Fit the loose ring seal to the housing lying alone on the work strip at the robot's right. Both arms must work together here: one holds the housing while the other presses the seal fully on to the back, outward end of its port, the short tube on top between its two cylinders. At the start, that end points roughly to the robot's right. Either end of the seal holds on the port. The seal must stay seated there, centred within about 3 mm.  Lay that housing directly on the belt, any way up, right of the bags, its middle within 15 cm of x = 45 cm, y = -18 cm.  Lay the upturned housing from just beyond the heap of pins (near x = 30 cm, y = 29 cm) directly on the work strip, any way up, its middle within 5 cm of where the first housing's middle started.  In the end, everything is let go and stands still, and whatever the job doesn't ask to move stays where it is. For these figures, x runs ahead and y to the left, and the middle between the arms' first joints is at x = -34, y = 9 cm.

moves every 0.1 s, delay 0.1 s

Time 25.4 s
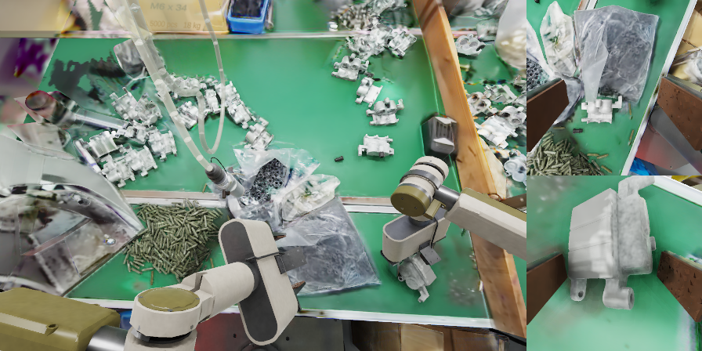C570 R584663250523585452410500456085 L508623252537592513535499406084

hold
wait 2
R498494503
R497488507
R492475513
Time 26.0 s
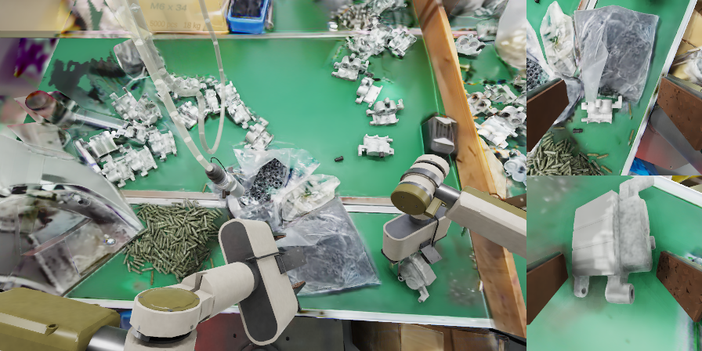C570 R584662251524585452410500456084 L508623252537592513535499406084

R488464517
R485460516
R484459513
R488470508
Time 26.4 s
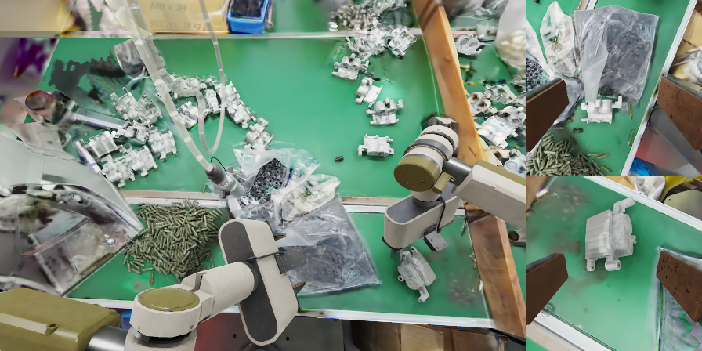C570 R579647257524584452410500456084 L508623252537592513535499406084

R491480505
R496490502
R499497501
hold
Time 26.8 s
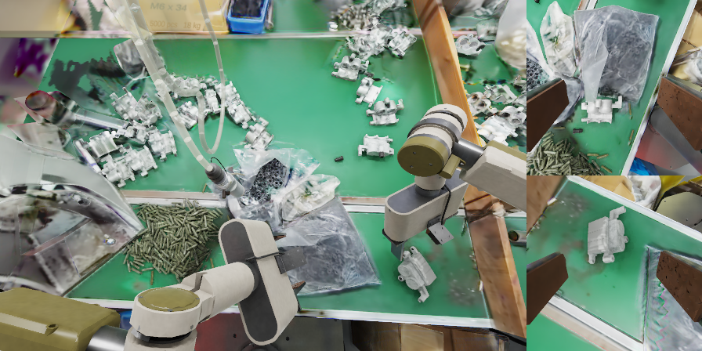C570 R577640259524585452410500456084 L508623252537592513535499406084

hold
hold
hold
hold
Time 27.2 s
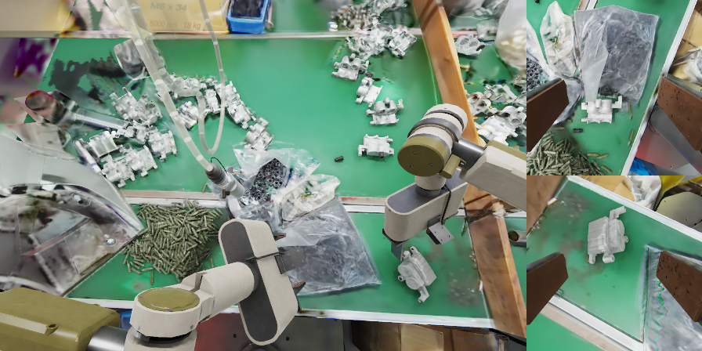C570 R577640260524585453410500456084 L508623252537592513535499406084

hold
hold
hold
hold
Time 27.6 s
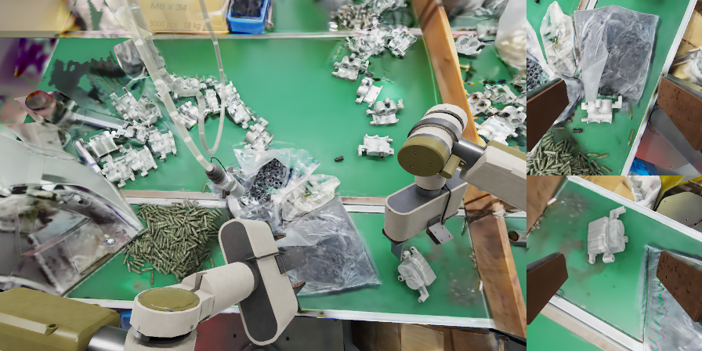C570 R577640260524585453410501456084 L508623252537592513535499406084

hold
hold
hold
hold
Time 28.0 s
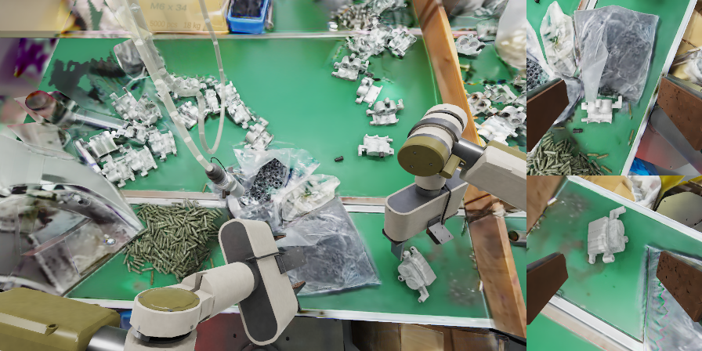C570 R577640260524585453410501456084 L508623252537592513535499406084

done
